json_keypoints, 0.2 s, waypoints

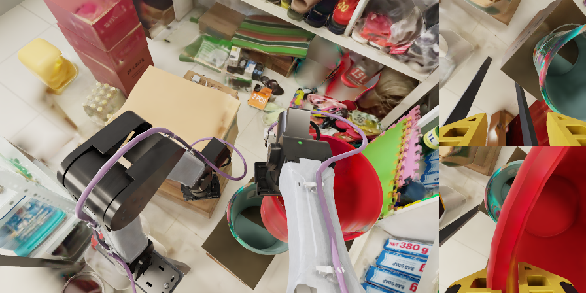R 312 3 95, 12 8 -99, 58 -82 0, 5. L 237 157 -72, 11 2 -99, 67 -74 6, 42. Camera 89 -9 702, 34 25 -91, 59 -81 0
{"right": {"points": [297.9, -6.7, 213.6, 304.5, 12.8, 94.7, 319.0, -7.7, 94.8]}, "left": {"points": [224.0, 154.9, 47.3, 257.3, 134.1, -70.3, 216.0, 180.3, -73.8]}}

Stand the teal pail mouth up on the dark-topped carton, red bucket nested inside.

{"right": {"points": [280.1, 18.6, 197.2, 292.7, 33.3, 78.4, 303.3, 16.4, 79.1]}, "left": {"points": [224.3, 193.8, 61.1, 255.7, 169.0, -56.1, 216.0, 216.0, -60.5]}}
